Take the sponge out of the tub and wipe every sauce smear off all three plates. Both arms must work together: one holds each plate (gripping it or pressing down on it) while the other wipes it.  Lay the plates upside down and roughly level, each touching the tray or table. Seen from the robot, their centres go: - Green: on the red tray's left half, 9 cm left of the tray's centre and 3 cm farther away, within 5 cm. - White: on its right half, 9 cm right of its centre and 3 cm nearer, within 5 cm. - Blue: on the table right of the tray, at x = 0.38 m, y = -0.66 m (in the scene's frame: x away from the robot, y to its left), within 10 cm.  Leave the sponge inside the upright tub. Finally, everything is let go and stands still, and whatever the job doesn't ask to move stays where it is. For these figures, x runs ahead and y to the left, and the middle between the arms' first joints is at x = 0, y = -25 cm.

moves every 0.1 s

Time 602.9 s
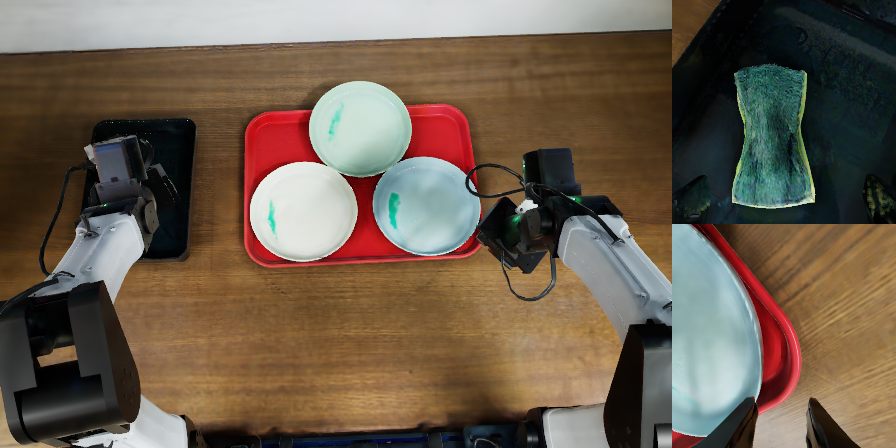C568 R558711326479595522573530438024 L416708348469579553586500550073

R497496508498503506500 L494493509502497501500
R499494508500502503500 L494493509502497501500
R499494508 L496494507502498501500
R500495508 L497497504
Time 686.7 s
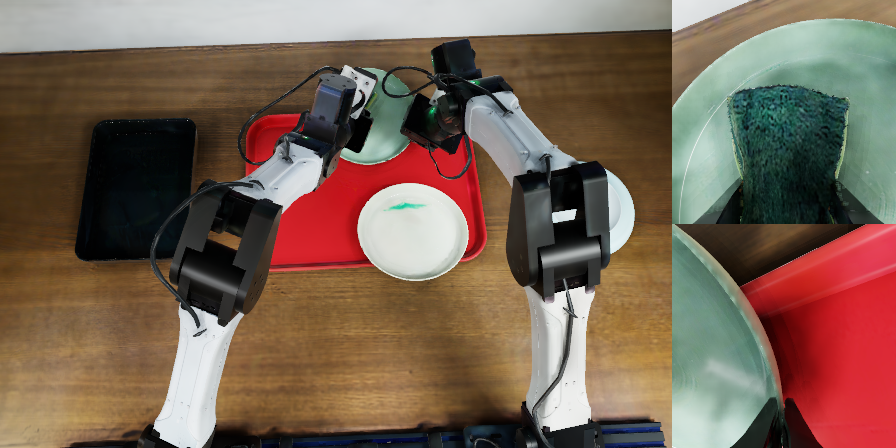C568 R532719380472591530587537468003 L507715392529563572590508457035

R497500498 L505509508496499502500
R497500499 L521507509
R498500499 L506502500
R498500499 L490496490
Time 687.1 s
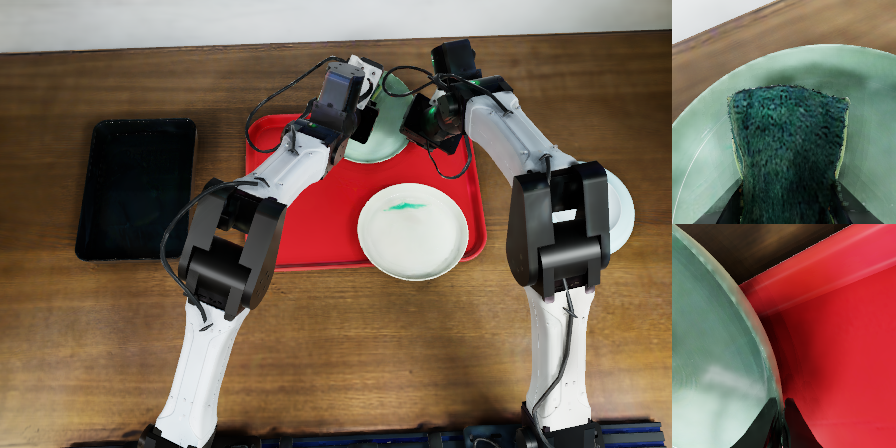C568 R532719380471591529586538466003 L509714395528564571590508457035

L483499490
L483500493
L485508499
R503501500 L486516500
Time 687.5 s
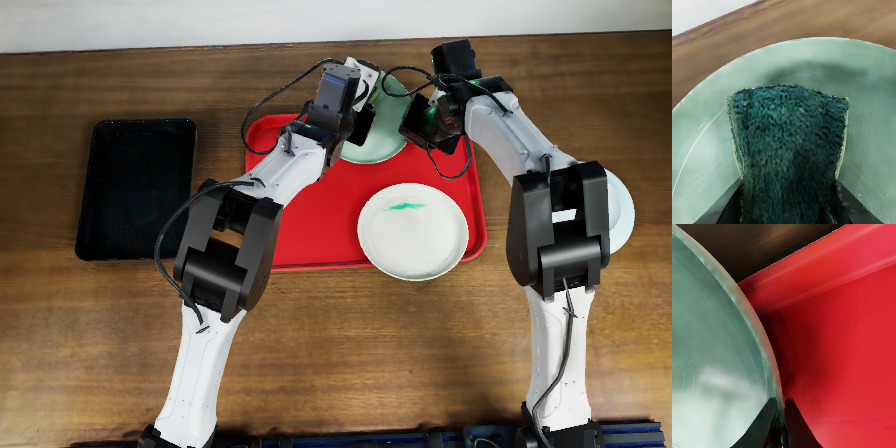C568 R531719380469591529586540467003 L508714394529565570590507457035

R503501500 L491519486
R503501500 L496524470498499502500
L492520483496499503500
L486516503494499504500
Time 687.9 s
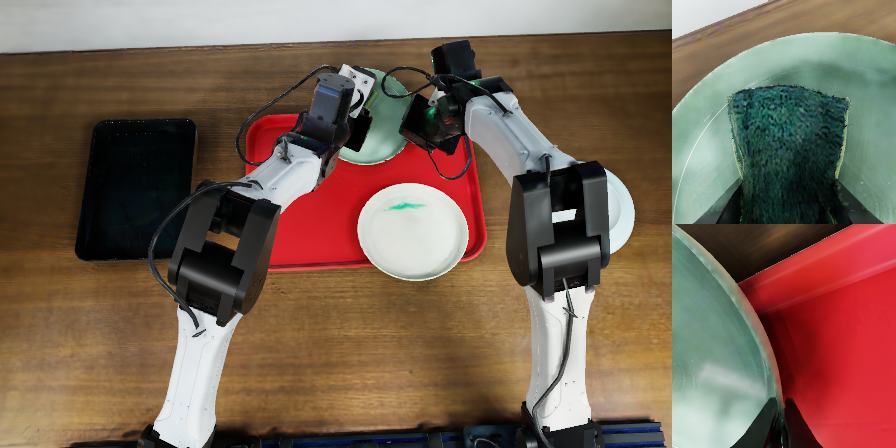C568 R531719380470591529586539468003 L507714392530562572590507457035

L503514511494499503500
L521512513497499502500
L510513500
L496515486
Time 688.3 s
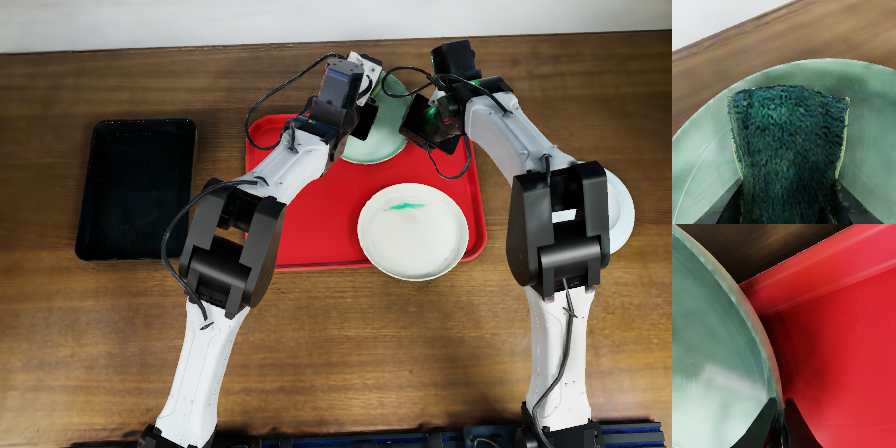C568 R531719380470591529586539467003 L509713397529563572590508458035

L491504481497499502500
L491490479496499502500
L484468474495498502500
L477447470496497501500
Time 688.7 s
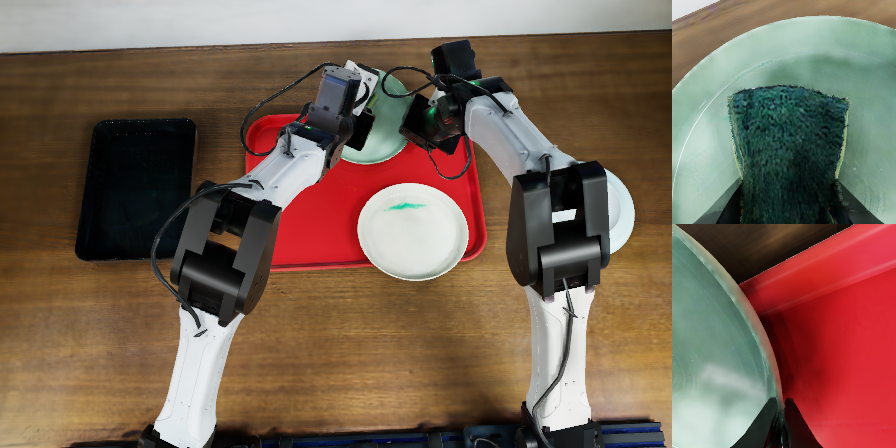C568 R531719380470591529586539468003 L506713389526569567590507457035

L463436467499496499500
L451434467502495497500
L437453463500495498500
L432473460497495499500
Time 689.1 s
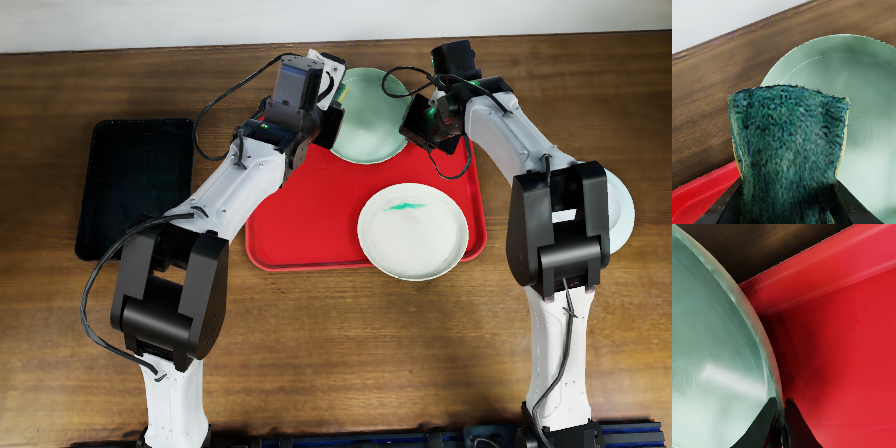C568 R531719380470591529586539467003 L491694380524568569593505463035

L434488457495497500500
L437492455495499500500
L437492455496499500500
L438492456496500499500
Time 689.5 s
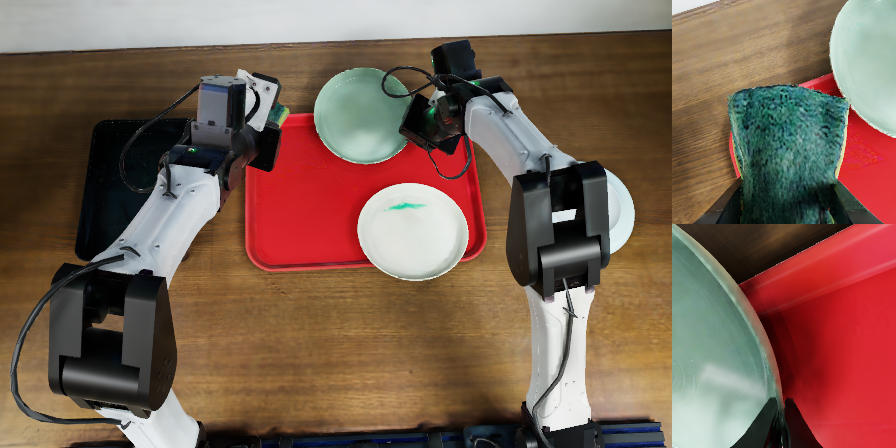C568 R531719380470591529586539467003 L467692367520573566595503469035

L439494456497500499500
L440497456497501499500
L441501455496502500500
L442503456497502500500
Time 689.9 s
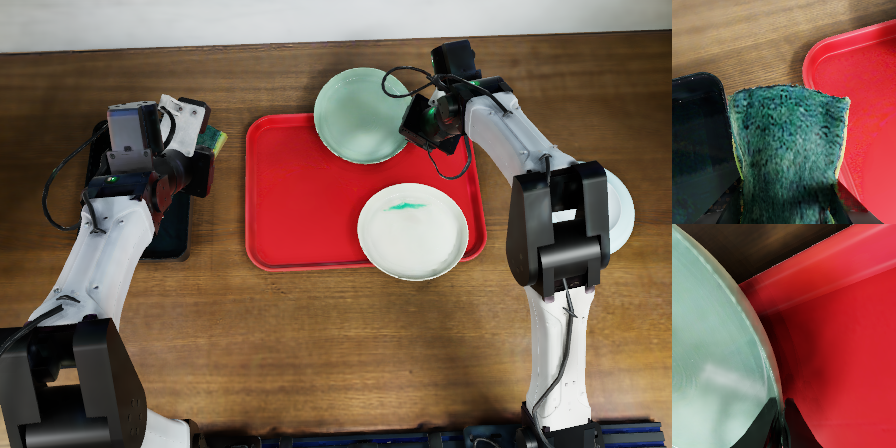C568 R531719380470591529586539467003 L443690355516576563597500475035

L452504462498503500500
L463505467498504500500
L480506476499505500500
L491507481500505500500
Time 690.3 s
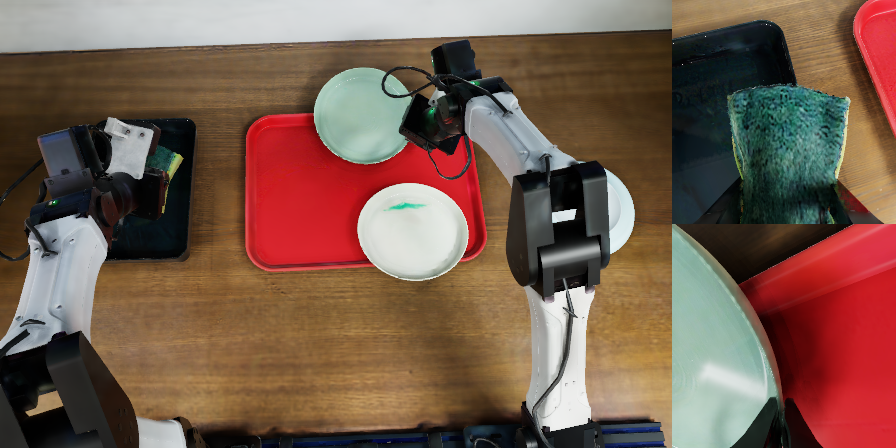C568 R531719380470591529586539467003 L429692347515577561597499477035

L500505486500505499500
L503503489500504499500
L504501492500503499500
L504501492
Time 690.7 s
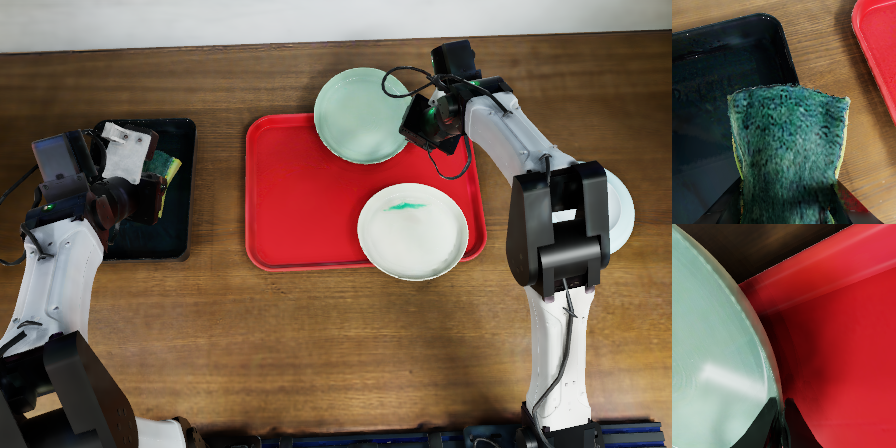C568 R531719380470591529586539467003 L428693346517577561597499475035

L504501492
L503501492
L503501493
L502501495
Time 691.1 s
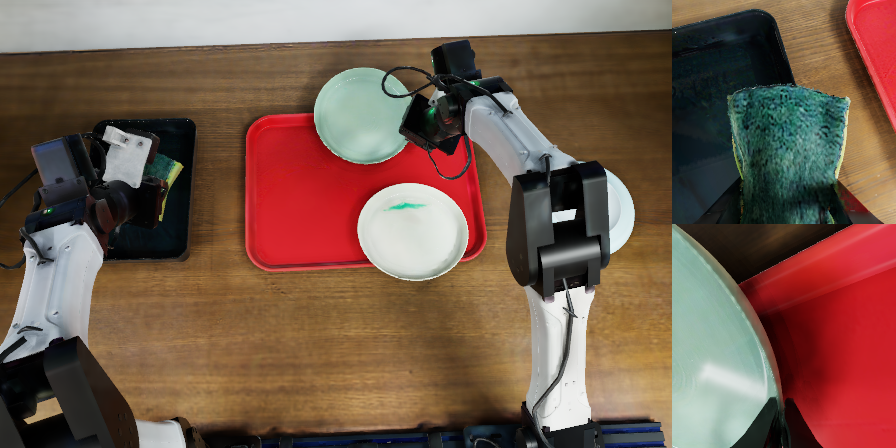C568 R531719380470591529586539467003 L429693344518577561596498473035

L501501497
hold
hold
hold
hold
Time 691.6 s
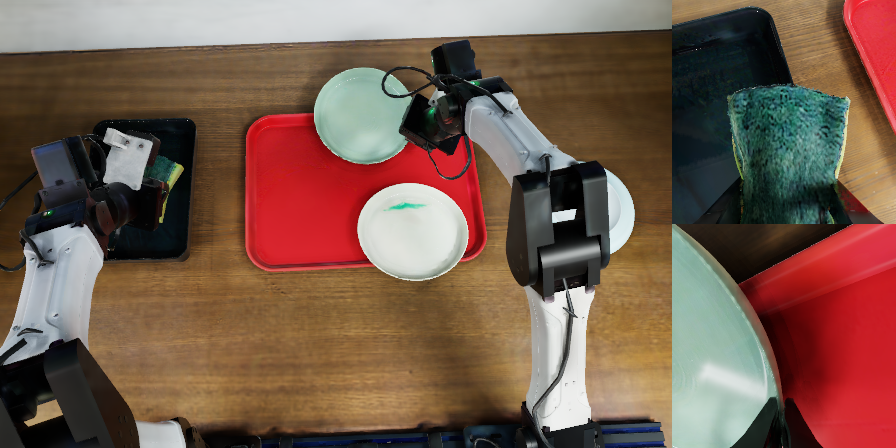C568 R531719380470591529586539467003 L429693344518577561596498473035

R499491500 L500500500500500500538
R498484500 L500500500500500500538
R497463502504497493497 L500492500500500500519
R496443508510493487497 L500485500
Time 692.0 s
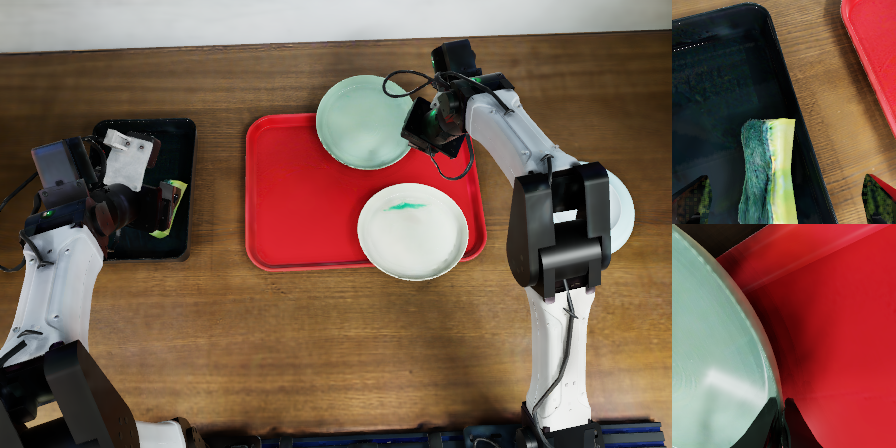C568 R532718376474594523588533465003 L430693342519579559596497473072

R490431513517488480497 L497462499502496501500
R484422518524483477497 L494438500505493502500
R480426516525481474497 L486436488509484503500
R480436513524481471497 L480448474510475504500
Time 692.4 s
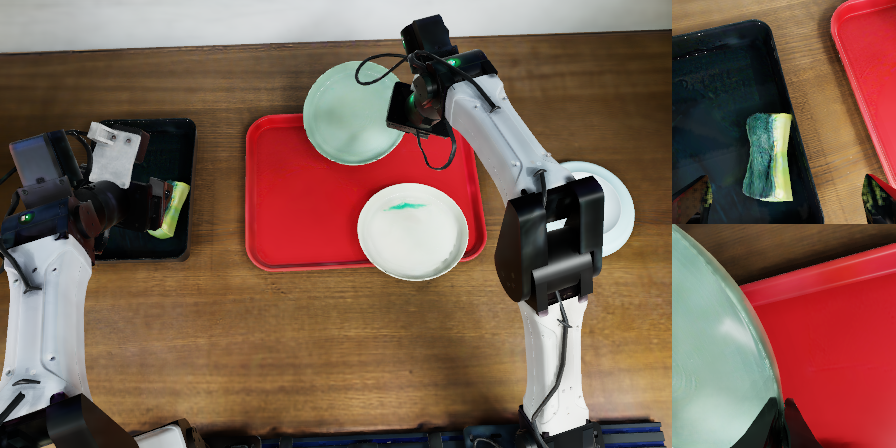C568 R527702377490594533597516483003 L429678338515576563598499479072

R480444511523482469497 L477480458506469502500
R479447509522483468497 L477509448501466500500
R477446508522483468497 L475527447499465499500
R476446509523483469497 L473529450501464499500
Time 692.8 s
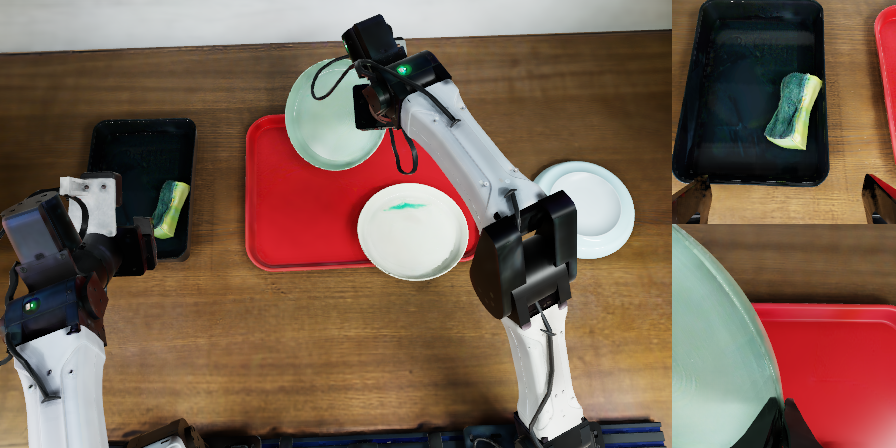C568 R518692377510587548599486504003 L425678320494573568600500508072

R475450507522484468497 L475525458502468500500
R474452506521485468497 L477522465502472500500
R471451508522485468497 L481516477501478500500
R470457507522485468497 L485511485501483500500
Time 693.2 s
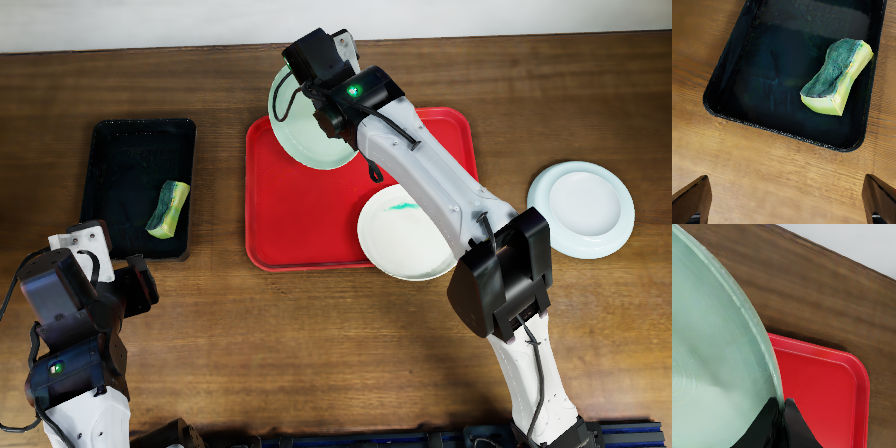C568 R507680376522571566588456517003 L421685309479572567595499531072

R471465506520485467497 L488506493500488500500
R473472503518486465497 L490503497500492501500
R476480500516487463497 L491502500500494501500
R478485498515487461497 L492502500500495501500
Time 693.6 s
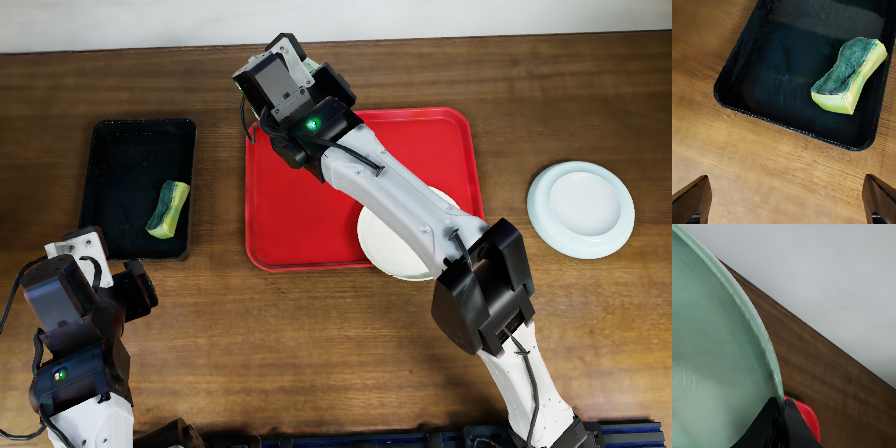C568 R495673378526548584569430519003 L420686307476571566594499535072

R482486496515487461497 L493501500499495501500
R485482494514488461497 L493501501499495501500
R491483492513489462497 L495501501500496500500
R492484492513489463497 L497500501
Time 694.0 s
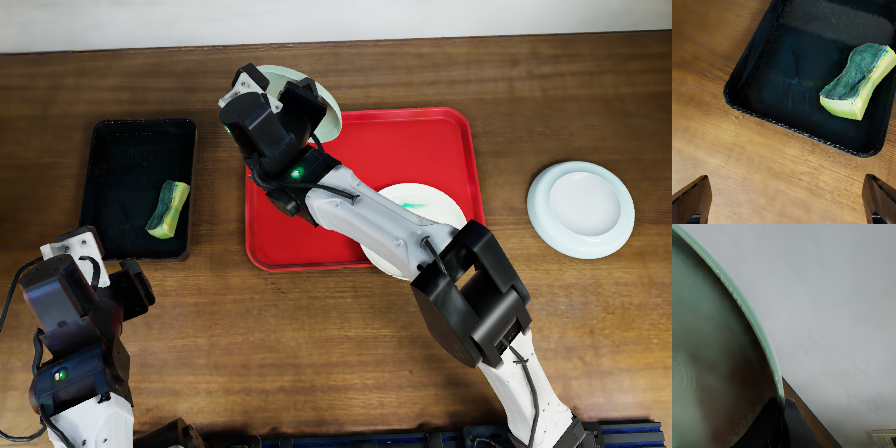C568 R488674378523524594543410512003 L418685307473570566592499539072

R495496492511489462497
R496508493510490461497
R497516495507491464497
R494523497504491467497
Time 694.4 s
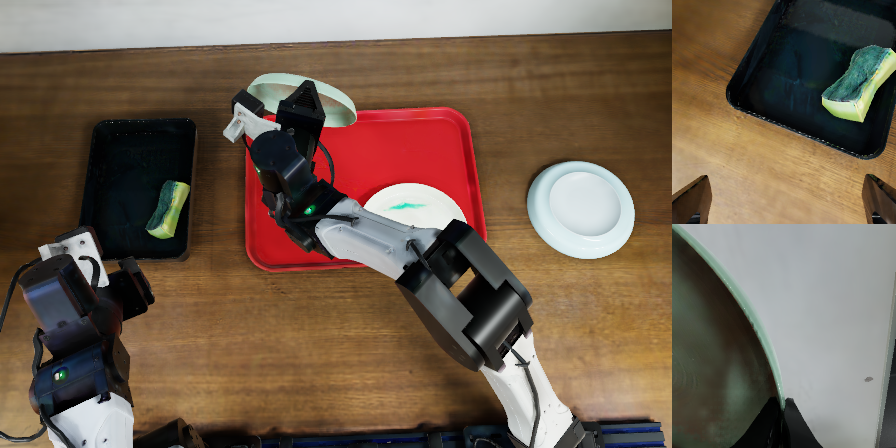C568 R489673376518502598517401499003 L418685307472570566592499540072

R492529500500493475497
R492533502498495482497
R493524503498497489497
R494514502499498494497
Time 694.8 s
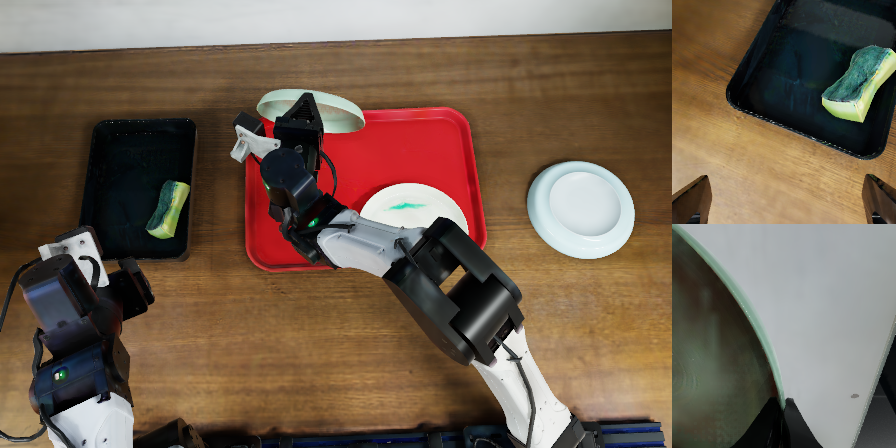C568 R488679375514501599501400501003 L418685307472570566592499540072

R495508502500499497497
R495507503
R495507503
R495507503
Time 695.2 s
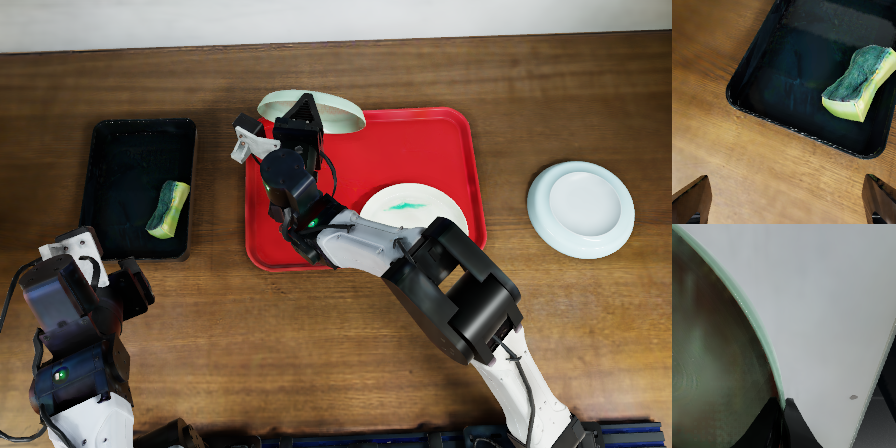C568 R488680376514500599499400501003 L418686307473570565592499540072

R496506502
R496506502
R496505502
R497505501
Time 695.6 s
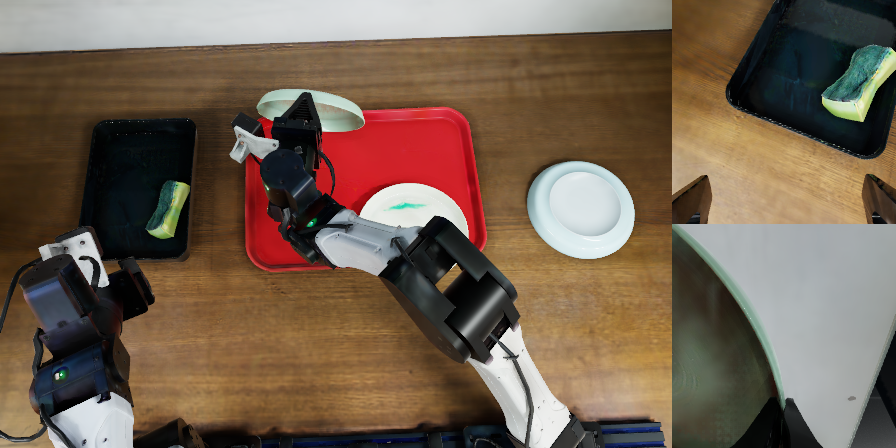C568 R487680376514499599498400500003 L418686307473570565592499540072

R498505500
R499505500
R499505500
R499505500
R499505500
R499504500
R499504500
R499504500
R499504500
R499504499
R499504500
R499502493498499500540 L499501506500503498483
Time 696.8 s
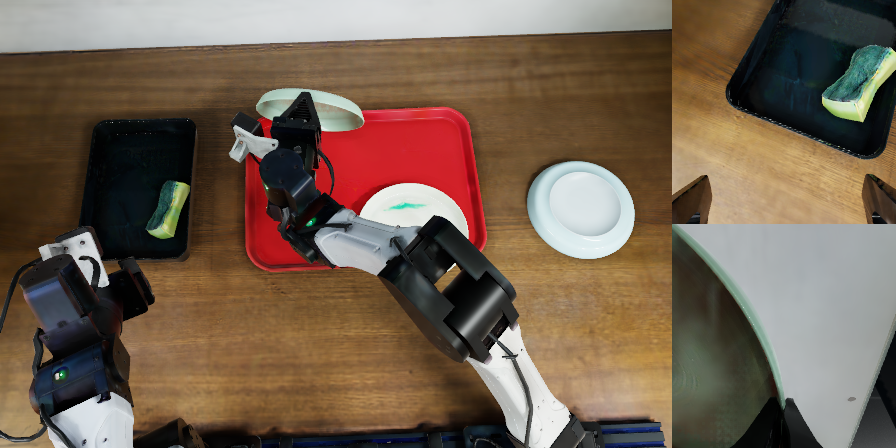C568 R487681376514500599498400500011 L418686307473570565592499540067

R498499486497499500540 L499503511499505495483
R498497476497500501540 L500508526499512487492
R498486470498501503520 L501506541502519481500
R500482468497502505511 L502500552505524477500
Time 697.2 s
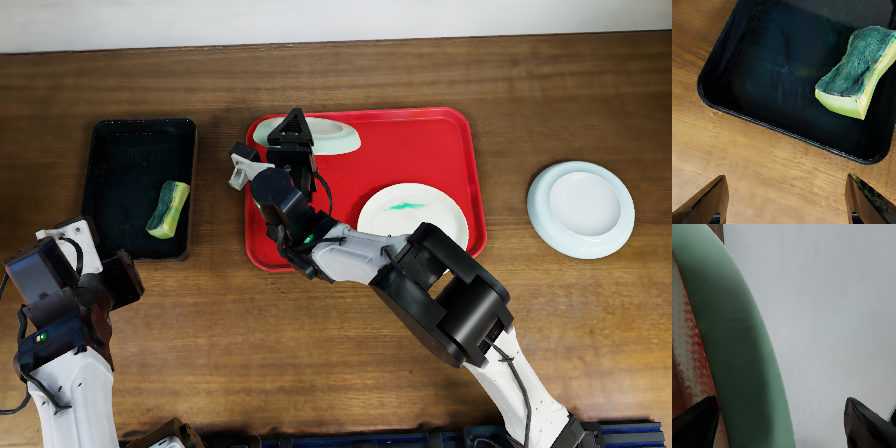C568 R484693369509511599491401512060 L416694314489579561593487533056

R504474470497504508500 L506498556507527475500
R507472474496506511500 L507494558510528475500
R507476476495507513500 L507495557511528474500
R506485478492507514500 L507499554510528473500
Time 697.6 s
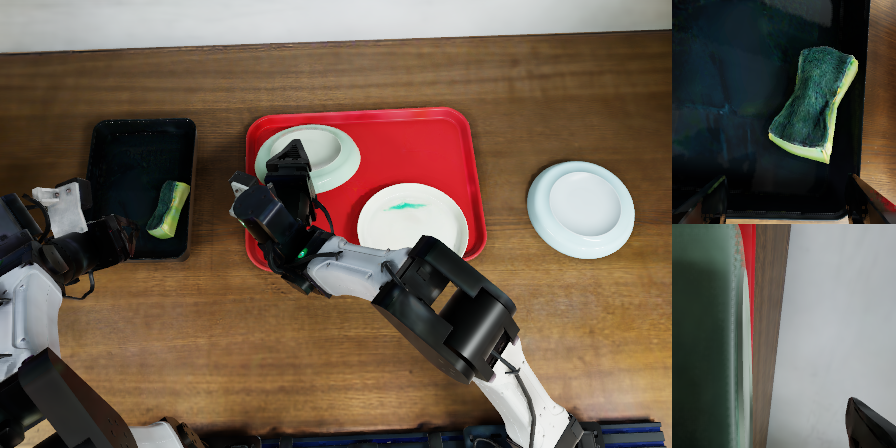C568 R484703360511529595488405530061 L416700330527577558591459512056

R504493480489507515500 L507501552510527473500
R500492486488507517500 L505501544511524477500
R491487493488507520500 L503500535512520481500
R485488498488506521500 L502497524512513488500
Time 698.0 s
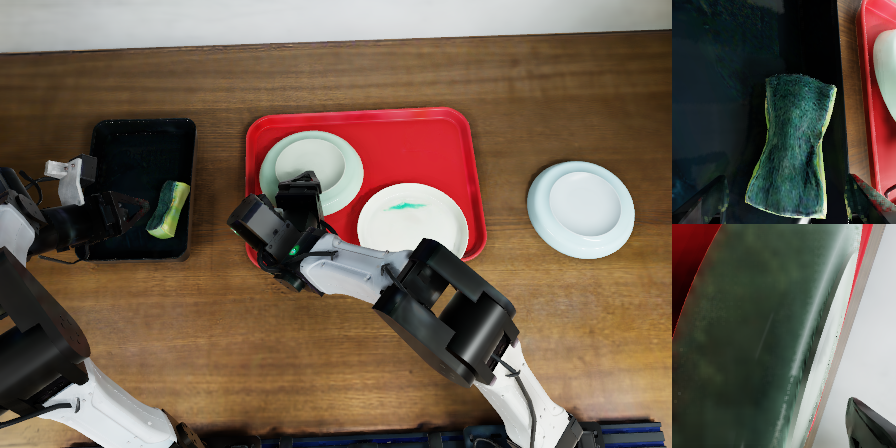C568 R487715352516553583493416554061 L417707341556566550578438494056

R485498500487505519500 L500496517512508493500
R488494496493504515500 L500492511509505496500
R489486491498502510500 L498489509507503497500
R491479483500501507500 L497488508506502498500
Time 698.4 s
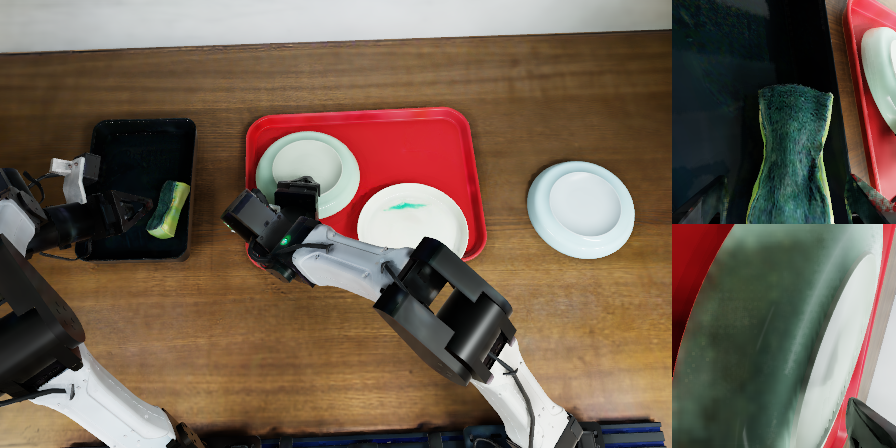C568 R486717350515561578505421561061 L418708343561562550575435488056

R490472476501499506500 L496489508506501499500
R488463470501498505500 L496489507505501499500
R489453469502498505500 L497490506504501498500
R495436479501504509500 L497492506504501498500
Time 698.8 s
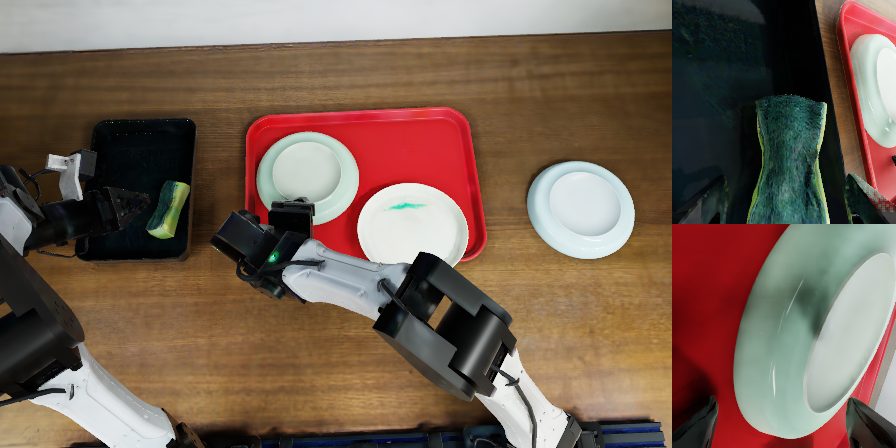C568 R485716339516567572501426568061 L417706344561560552575435485056

R500419490500511514500 L499496503
R507411502500519522500
R513411507501524529500
R527425507499528530500
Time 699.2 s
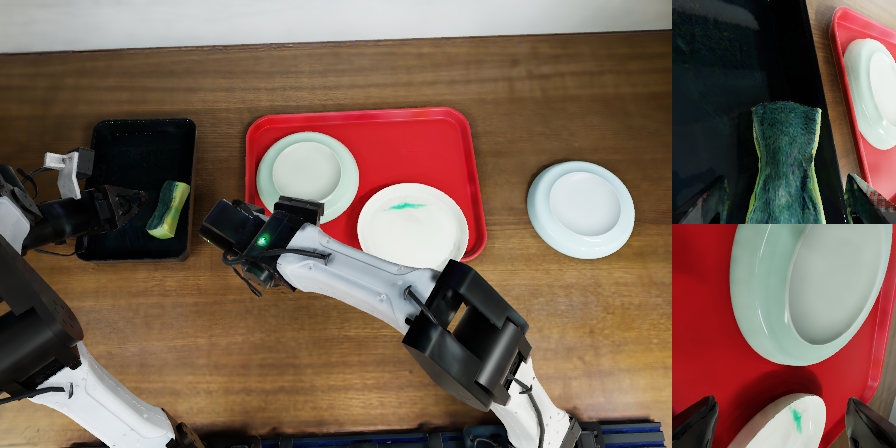C568 R489703334522576561519435574061 L417706345563558552574435484056

R538439508496529529500
R542452508495529528500
R542458506494528527500
R544464502493527526500
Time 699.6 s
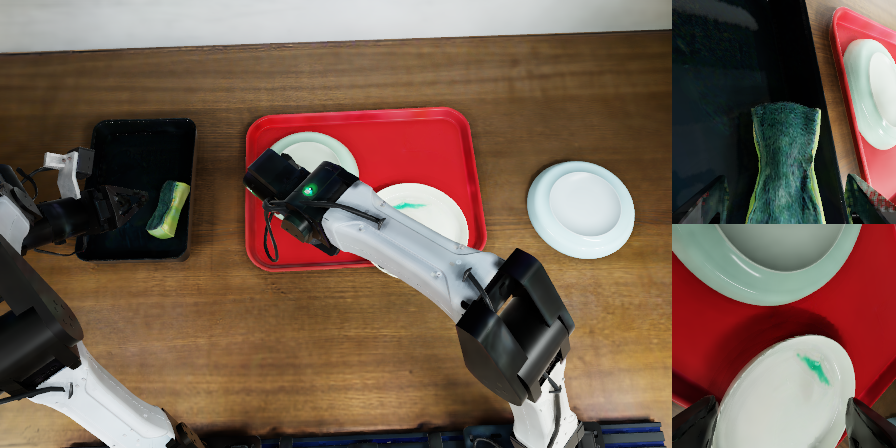C568 R504696335522588543555453569061 L417706345563558552574435484056

R547470499492527524500
R548476498491526523500
R547479498491525523500
R547482497491524522500
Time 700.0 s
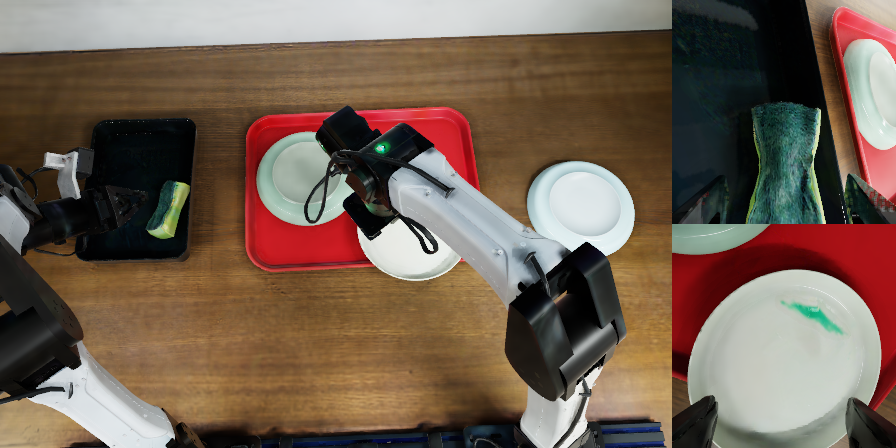C568 R521696335515597522582476552061 L417706345563558552574435484056

R546483496491524522500
R545485496491523521500
R544486497492523521500
R543488497492522521500
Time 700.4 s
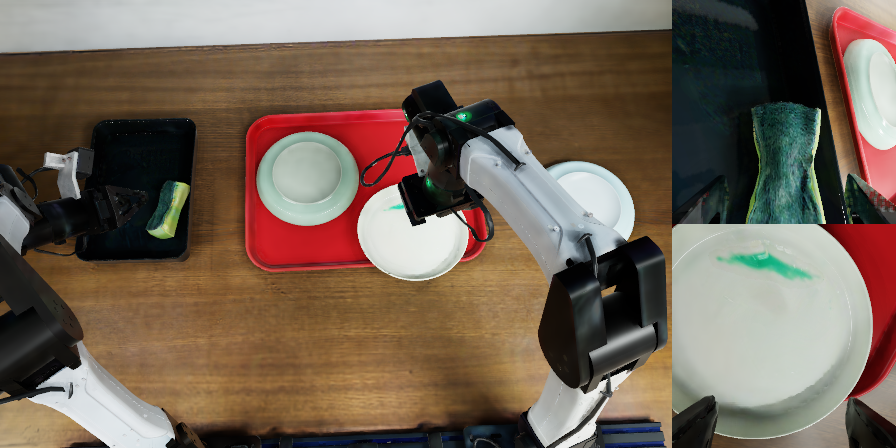C568 R537699334500600502596499526061 L417706345563558552574435484056

R542490497492522520500
R540494497492522520500
R538500499492521519500
R528507498493518517500
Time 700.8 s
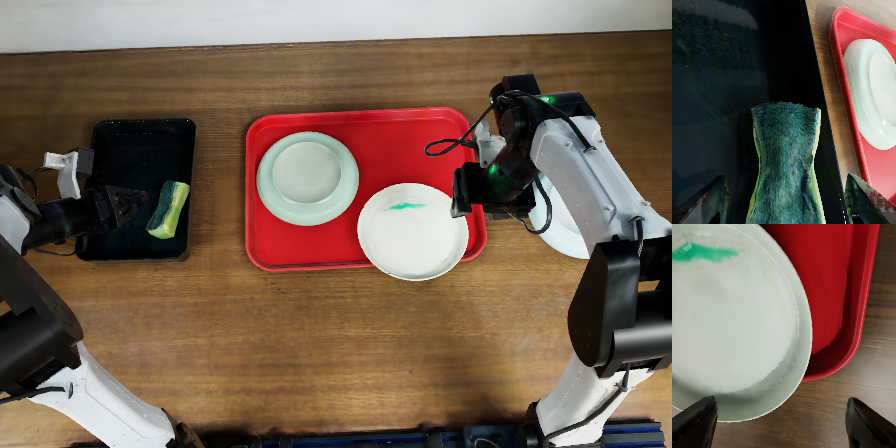C568 R551700333482598492598518499061 L417706345563558552574435484056

R518514498494514514500
R507511499498508510500
R502505502501504506500
R501497504505501503500
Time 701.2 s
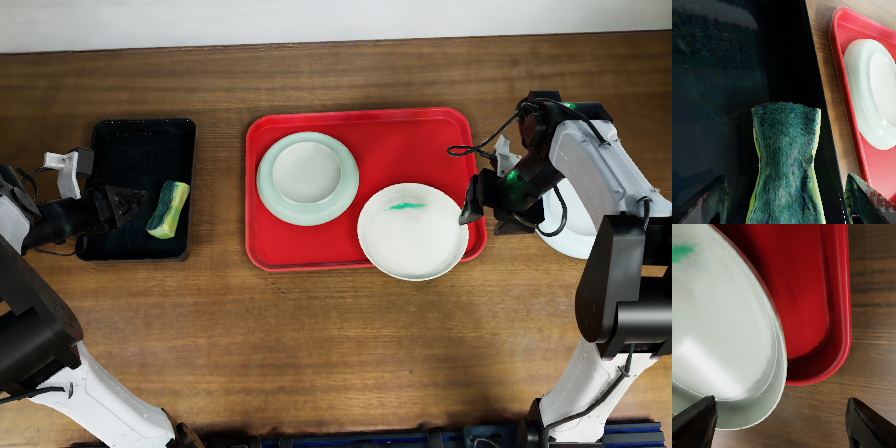C568 R554708331468593484594529482061 L417706345563558552574435484056

R503494504506500501500
R505492504506499500500
R506491505506499500500
R506491505507499499500
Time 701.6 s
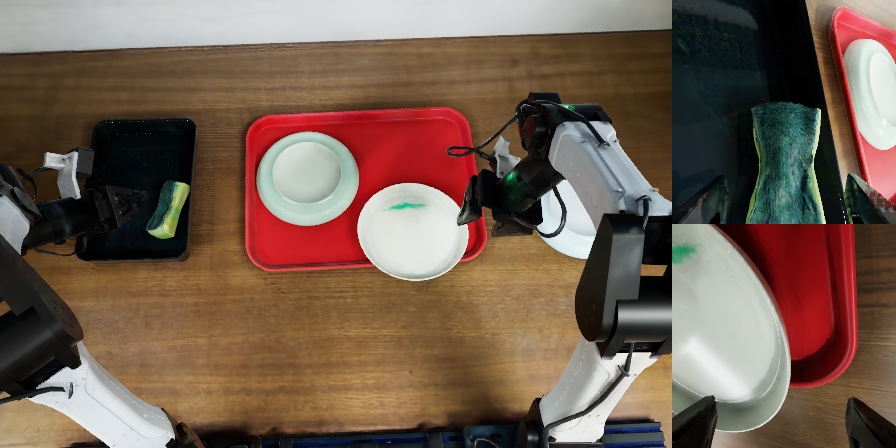C568 R554708331467593484593530481061 L417706345563558552574435484056

R506491505507498499500
R505491503506498499500
R504490503505498499500
R503491503505498499500
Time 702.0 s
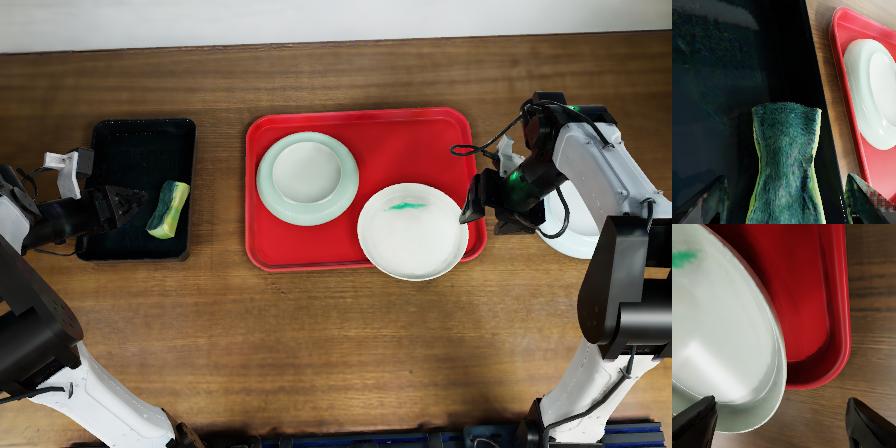C568 R555707332467593486593531482061 L417706345563558552574435484056

R502493502504498499500
R502497501
hold
hold
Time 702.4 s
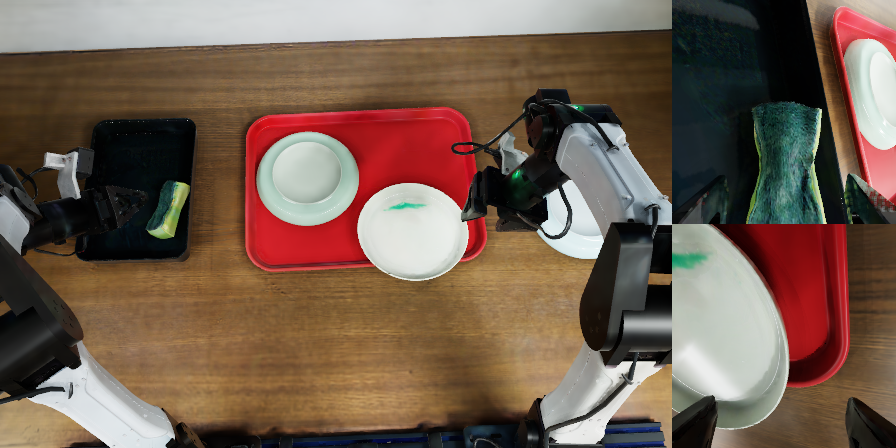C568 R555706332467594489594531484061 L417706345563558552574435484055

hold
hold
hold
R496509499500501500473 L510508500
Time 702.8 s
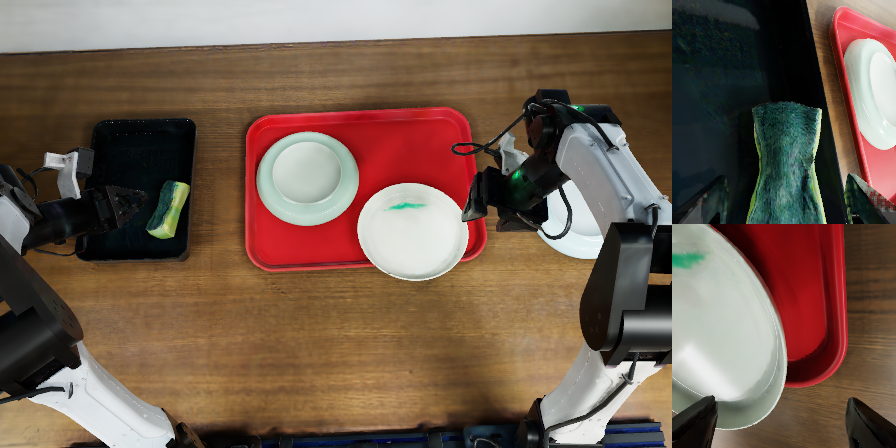C568 R555706332468594489594531484054 L417706345562558553574435483055

R493518498500501500473 L521517500500501500500
R490522496499501500487 L528524498
R489523495 L534526496496501497500
R487522494 L529521497496501498500
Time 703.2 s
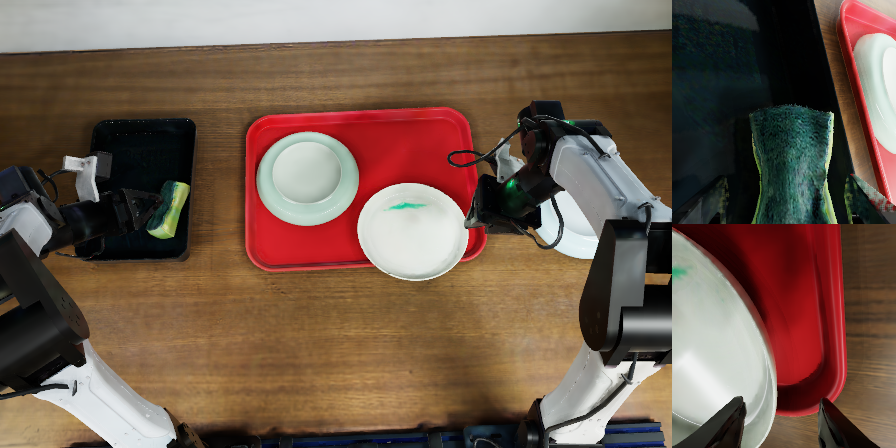C568 R555712333468594493594531485034 L422712346562558553575437481055

R487521493 L524519496496500497500
R489518494497500500500 L519517495496500498500
R490516495496501500500 L517516493496500497500
R491513495496501500500 L515513493496500498500
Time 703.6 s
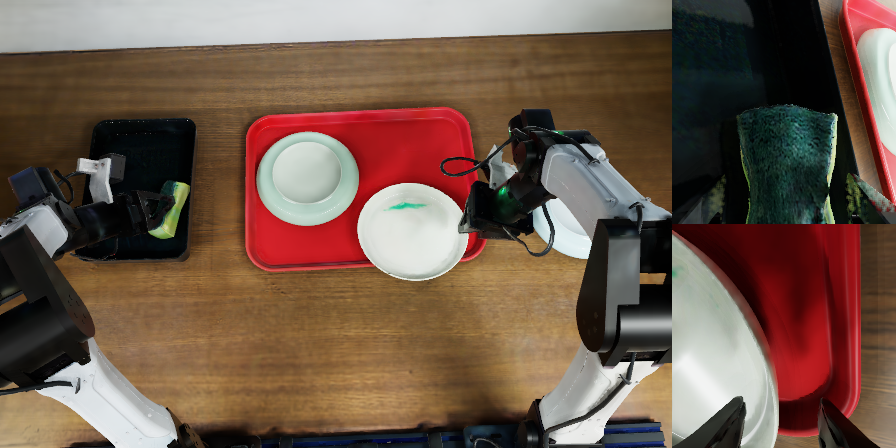C568 R553716332468595494594531485034 L425715347562558553575437482055

R492511495496501500500 L513511493496500498500
R493510495495500500500 L511509493497500498500
R494509495496500500500 L510508493497500498500
R494509496496500500500 L510507493497501498500
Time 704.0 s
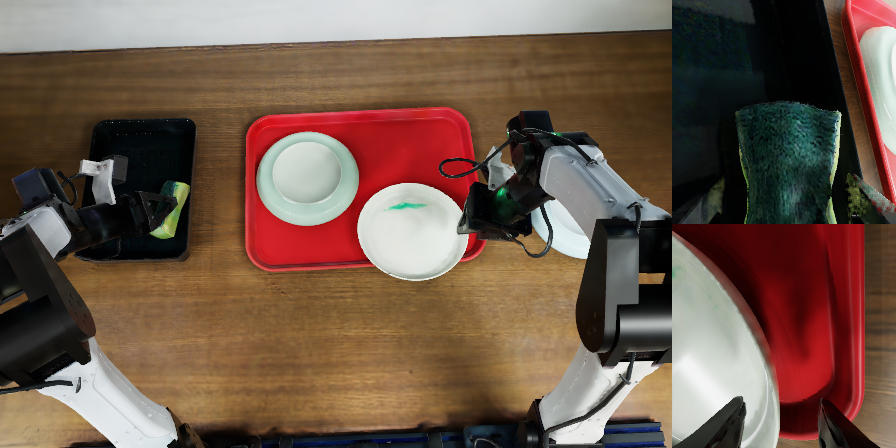C568 R553716332468595493594531485034 L426716347562558553575436483055

R494509496496500500500 L510507494
R495508497496500500500 L508505495
R497505498 L505504496
L502502498
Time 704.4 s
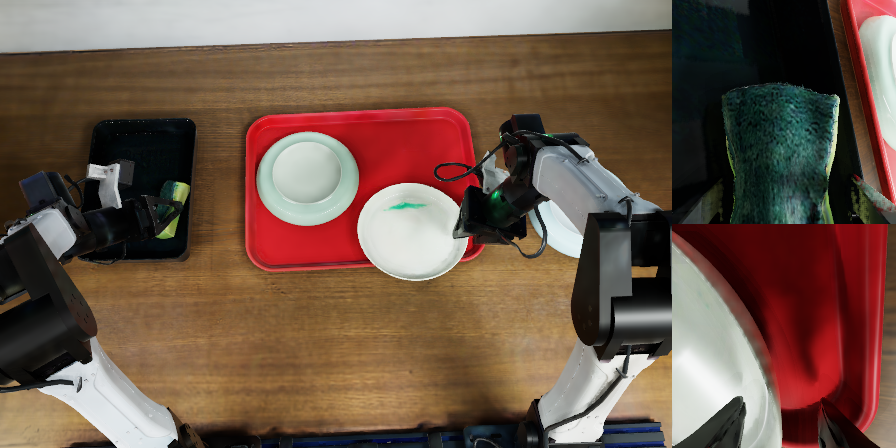C568 R551719331468594490594530484034 L428717345563558551574435484055

hold
hold
hold
R500499501500500501465 L501501502500500500473
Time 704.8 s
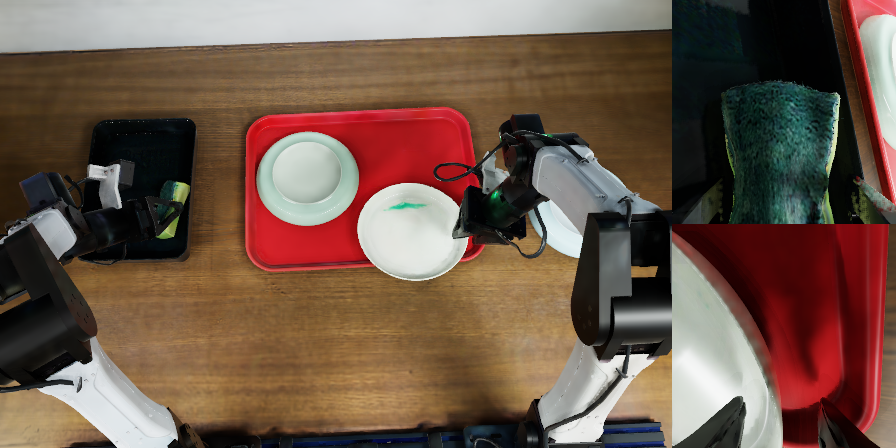C568 R551719331468594490594530484034 L428717345563558551574434484055

R500499502501500501465 L501503503500500500473
R500499502501500501488 L501502503500500500487
L501501502500500500492
L500500502500500500492
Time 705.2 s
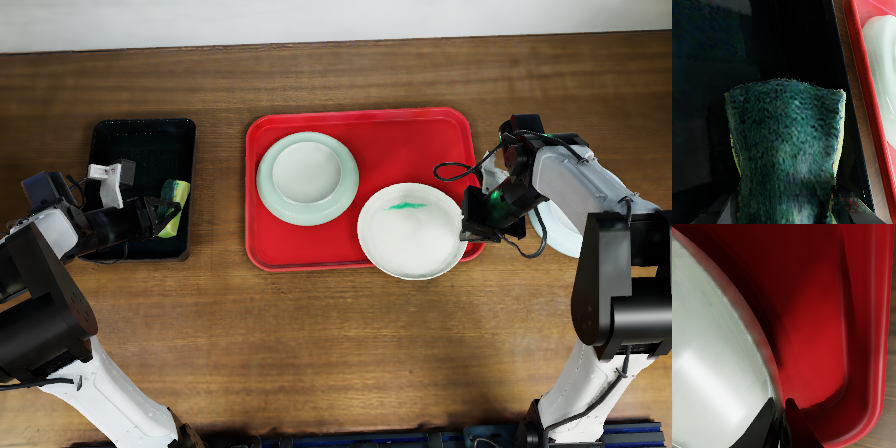C568 R551719331467594490594531484004 L428718345563559551574435484036

L500500501500500500492
L498492501
L496484501
L493461502502503503490
L490437504505506507490
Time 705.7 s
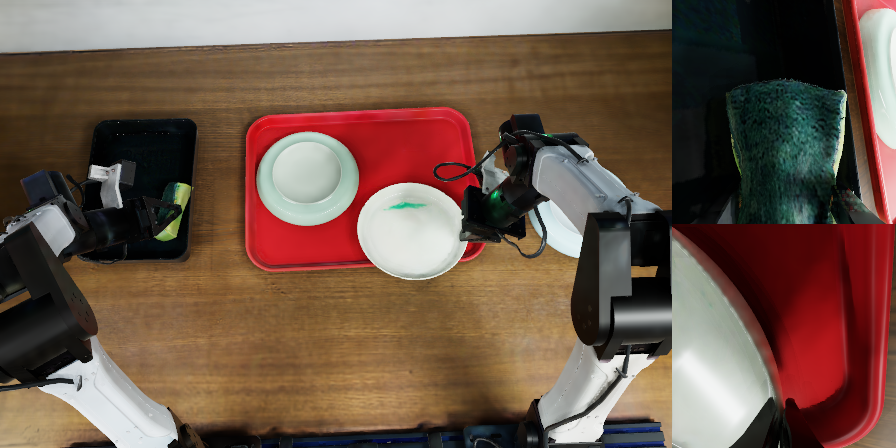C568 R551719331467594490594531484004 L429716343565561546572431489036

L503423508511509513490
L517416513517511517490
L540431510516512517490
L554448506512512515490
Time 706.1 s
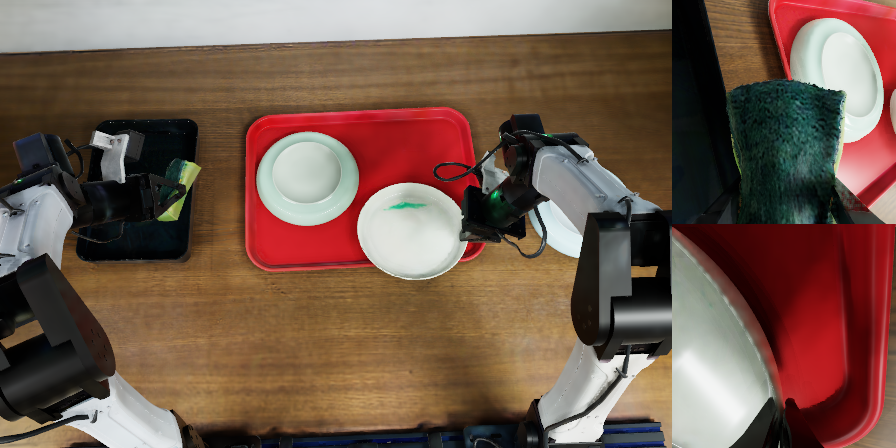C568 R551719331467594490594531484004 L438696345562564544578443473036

L561466500508510513490
L563479495505507512490
L563486494504505512490
L562488495504504512490
